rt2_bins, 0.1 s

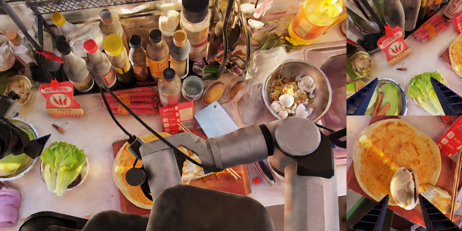R 190 61 107, 7 8 -99, 82 -57 1, 59. L 242 417 199, 52 -22 -83, -38 -93 1, 103. Camera 137 27 1096, 21 4 -98, 18 -98 0

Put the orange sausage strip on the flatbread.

0 128 126 137 129 127 128 192 128 128 128 128 128 128 0
